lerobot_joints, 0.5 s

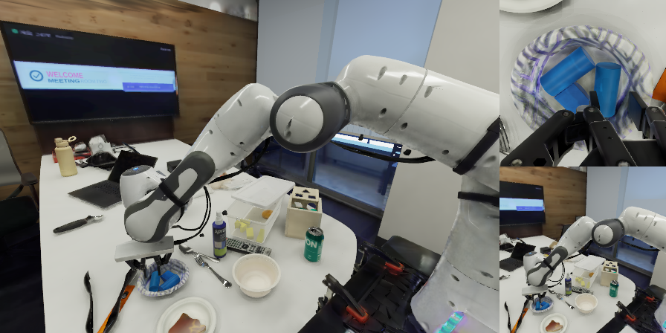R joints 27 70 6 -68 -11 139 58, 635 374 62, 3 -1 -100, 39 92 0, 35. Camera 43 505 609, 71 -62 -34, -65 -76 3
{"j1.pos": 26.6, "j2.pos": 70.2, "j3.pos": 5.8, "j4.pos": -68.4, "j5.pos": -10.8, "j6.pos": 138.7, "j7.pos": 58.4, "grip.pos": 39}

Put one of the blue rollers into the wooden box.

{"j1.pos": 26.4, "j2.pos": 72.0, "j3.pos": 6.0, "j4.pos": -65.6, "j5.pos": -8.3, "j6.pos": 136.7, "j7.pos": 57.3, "grip.pos": 40}
